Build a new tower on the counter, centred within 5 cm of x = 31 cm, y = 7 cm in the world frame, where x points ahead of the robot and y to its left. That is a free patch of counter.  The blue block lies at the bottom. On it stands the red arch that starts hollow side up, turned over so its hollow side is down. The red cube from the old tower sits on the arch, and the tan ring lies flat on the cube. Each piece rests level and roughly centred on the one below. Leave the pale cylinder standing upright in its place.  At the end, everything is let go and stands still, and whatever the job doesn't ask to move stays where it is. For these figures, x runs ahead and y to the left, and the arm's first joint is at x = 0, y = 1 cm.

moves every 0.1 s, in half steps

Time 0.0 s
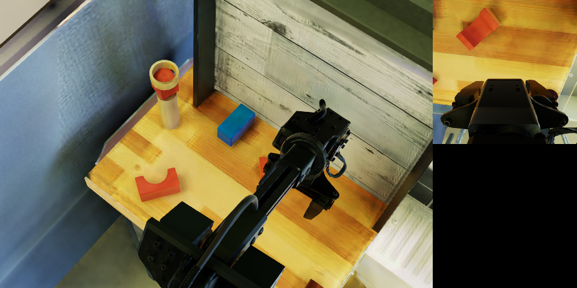C563 R521696322484598489416493554052

R478496502502502498500
R457488508507504493500
R433486524510504488500
R419480547513504483500
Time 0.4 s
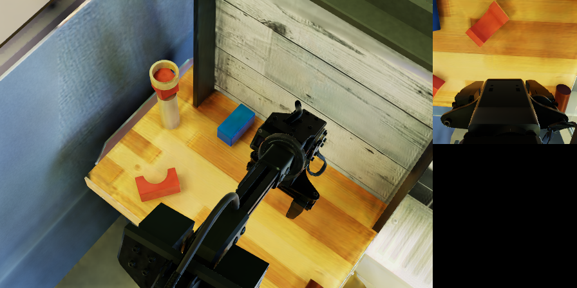C563 R516696323487599491419495558052

R423488580511502484500
R431498605510500488500
R451510624512500490500
R461520627510500490500
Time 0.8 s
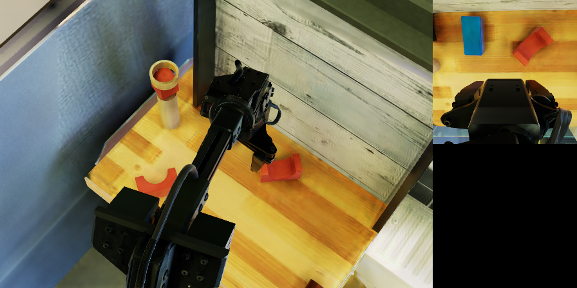C563 R504696343498600499423499563052

R472534606507500493500
R476546585503498495500
R487550551502498498500
R492548526504498497500
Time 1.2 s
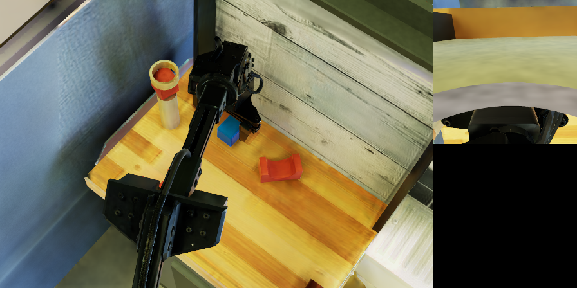C563 R502703355501600501423500563052

R496524513
R498500513506500499500
R498488513506500499500
R498488513506500499500
R498488513506500499500
R498488513506500499500
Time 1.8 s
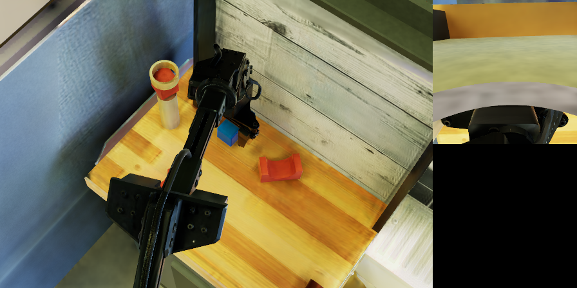C563 R501707355501600500423501563052

R500490512506500499500
R499494508
R499496504
hold
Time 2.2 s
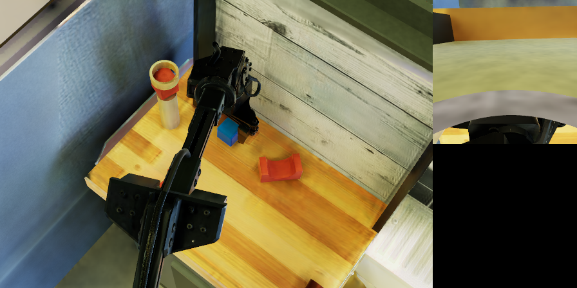C563 R501707356501600501423500563052

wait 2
R512514500502502500500
R522530498502504500500
R520534497
R511536494
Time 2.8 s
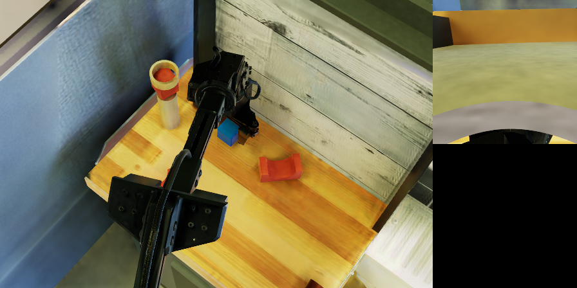C563 R502711357502600503423500563052

R510522496500502500460
R510510496500502500460
R509504494498502500462
R509504494498502500473
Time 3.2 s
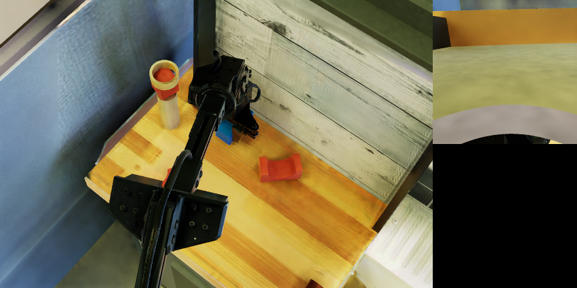C563 R502712358502600504423499563029

R509504494498502500473
R509504494498502500473
R506476489496502501490
R504450485494504503490
R502432467498520502490
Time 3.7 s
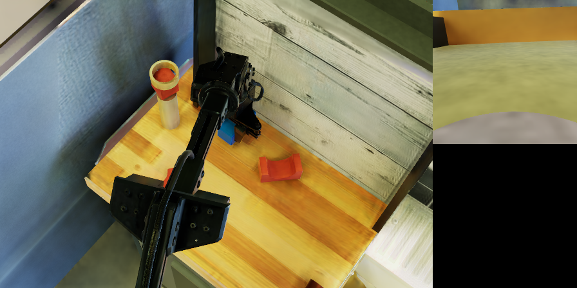C563 R503708356502600502425500566029

R502418455504536501490
R503430422504560499490
R507452399502578500490
R506476385500582502490
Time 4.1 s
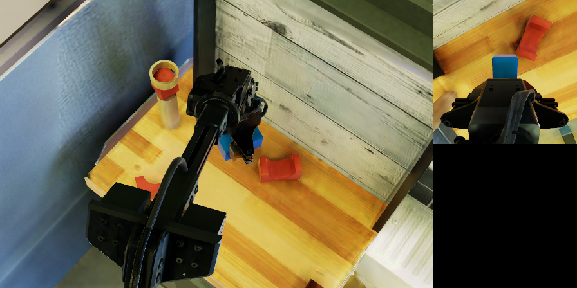C563 R502698342502600502463499593029

R510492383502582500490
R510516385500580500490
R507532387500578500490
R505548410498558502490
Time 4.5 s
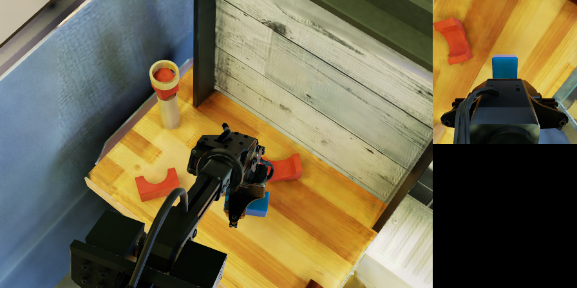C563 R504701324504600503514497599029

R502556429494538503490
R501550457494522503490
R497544470494510503490
R495536481494502503490
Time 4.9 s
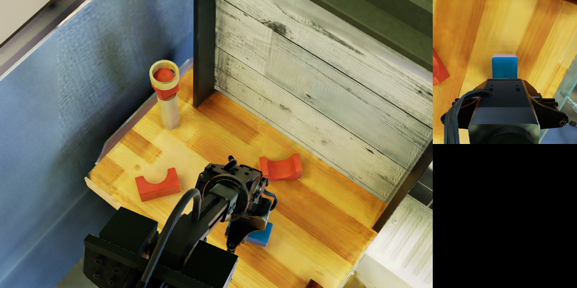C563 R505710317504600502531497595029

R493528483494500503490
R493518483
R494510487
R494508487496500501524
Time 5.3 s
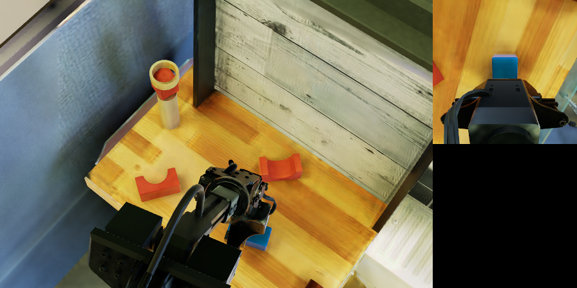C563 R505712317504600502531497595030

R493508485496500501524
R493508485496500501521
R493508485
R496504490
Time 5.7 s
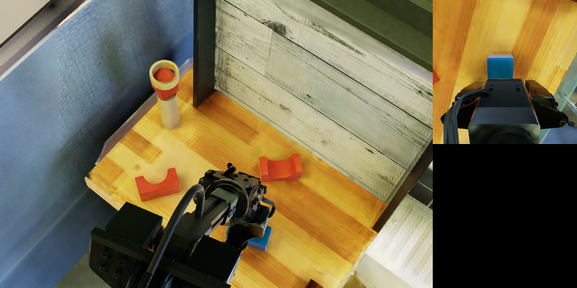C563 R505712315503600501531498595051

R497502494
R497502496
hold
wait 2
R502474500
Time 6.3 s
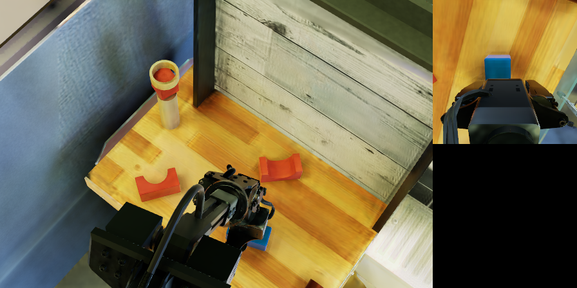C563 R504713315503600500531499595051

R502448502
R506420521504492489500
R509404543509486480500
R520418566506476464500
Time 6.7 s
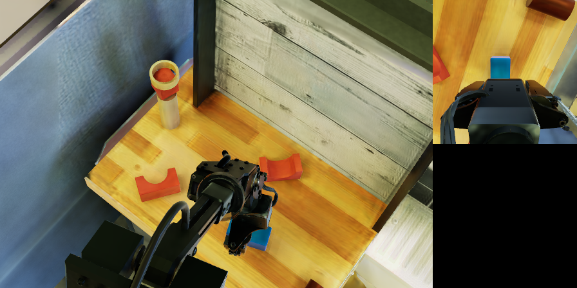C563 R507701316512599499526498596051

R525434585504466453500
R522462592499462445500
R520484594496460442500
R515518587489464447500
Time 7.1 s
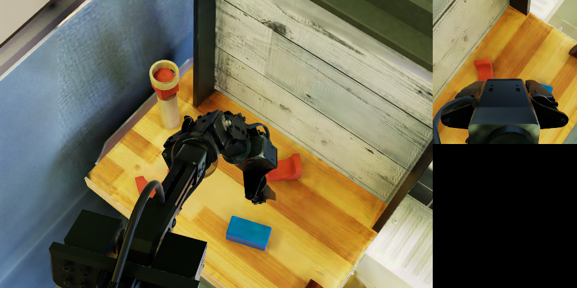C563 R515694332549587506500493600051

R512540579488470453500
R501552555491480471500
R496554533496488487500
R495528519499496496500
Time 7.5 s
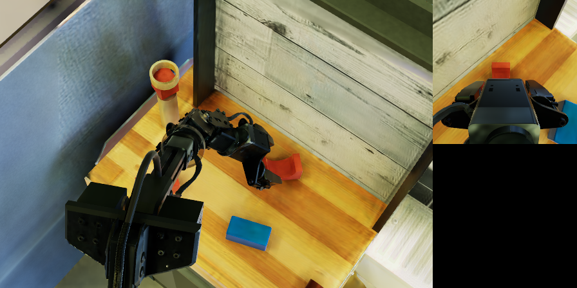C563 R517704339563577507488501599051

R497506517
R497492517
R496492515
R496492515
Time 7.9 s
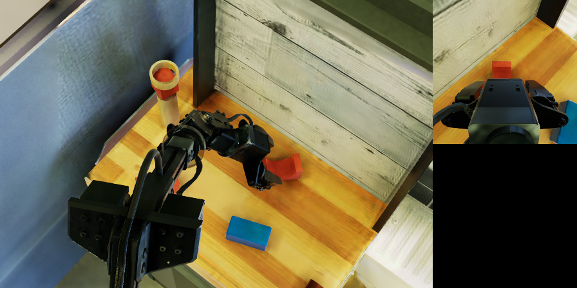C563 R517704339563577507488502599051

R496492515
R496494511
R499496506
hold
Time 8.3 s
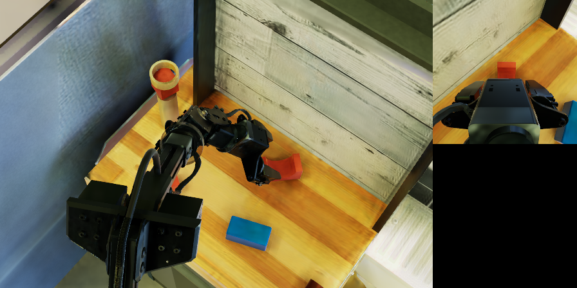C563 R517703341564577509487500599051

hold
hold
hold
R500520498
R501540496500502498500
